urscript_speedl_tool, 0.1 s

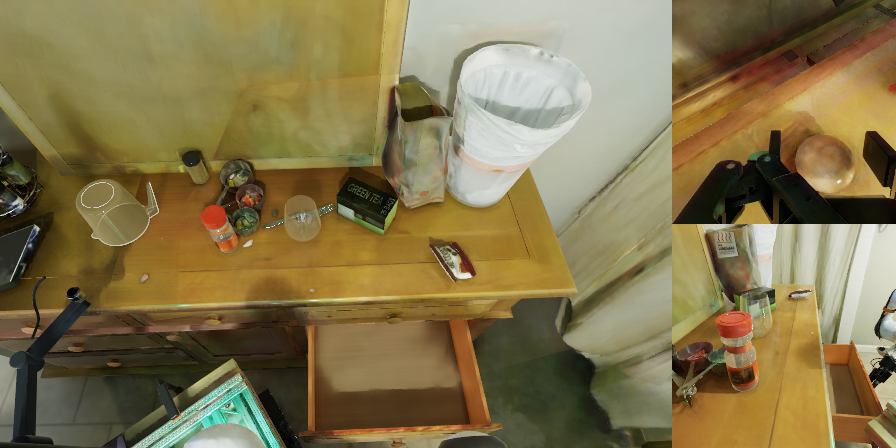R 161 1219 11, -50 63 59, -79 -61 -3, 63. Camera 820, -1 85 52, 100 1 0

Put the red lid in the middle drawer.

speedl(in_tool([-0.033, 0.053, -0.165, 0.01, 0.05, -0.10]), a=5)
rq_move(36)
